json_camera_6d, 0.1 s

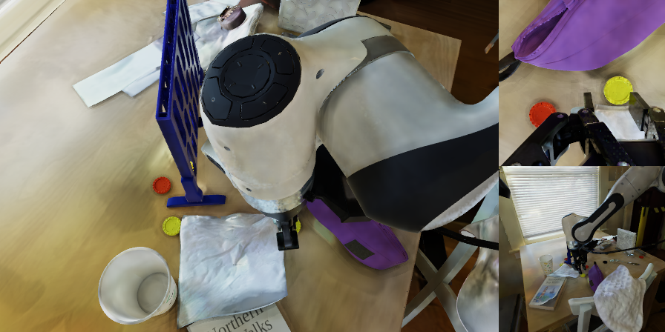R 59 78 521, 17 39 91, 9 91 -41, 42. Camera 531, 0 -45 -89
{"arm": {"position": [0.059, 0.078, 0.521], "rotation": [0.980, -0.156, -0.121, 0.094, 0.908, -0.408], "gripper": 0.042}}

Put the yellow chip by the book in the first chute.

{"arm": {"position": [0.064, 0.083, 0.513], "rotation": [0.973, -0.184, -0.140, 0.104, 0.889, -0.446], "gripper": 0.042}}
